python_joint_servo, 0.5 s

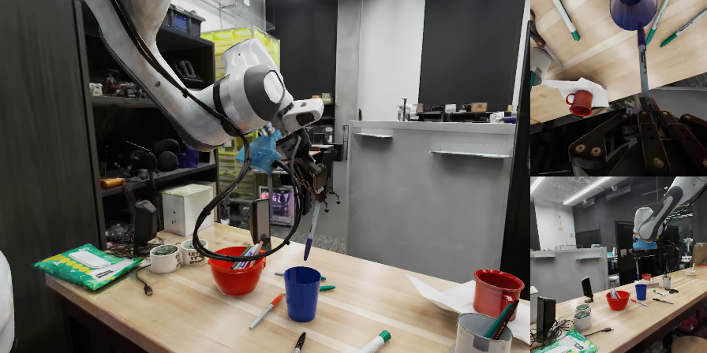R joints -10 -10 -1 -137 -27 156 43, 576 -124 266, 45 -28 -85, 53 85 0, 7. Camera -50 -390 437, 83 53 -19, 54 -84 0
arm.servo_j([-0.168, -0.176, -0.022, -2.387, -0.479, 2.716, 0.759])
arm.gripper.move(0.007)

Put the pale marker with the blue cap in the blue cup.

arm.servo_j([-0.240, -0.091, 0.019, -2.487, -0.727, 2.883, 1.005])
arm.gripper.move(0.000)
